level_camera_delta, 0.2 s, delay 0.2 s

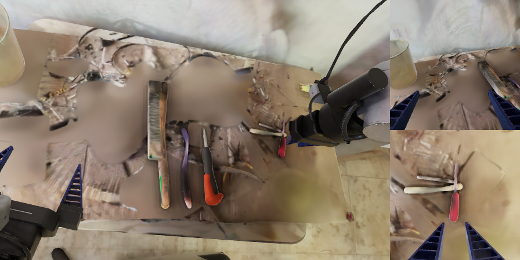R 411 625 198, 1 100 9, 100 0 -9, 31. L -123 491 96, 21 28 94, 97 2 -22, 103. Camera 694, 23 92 31, 97 -24 0

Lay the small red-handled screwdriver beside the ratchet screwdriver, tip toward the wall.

R499528500500507500499
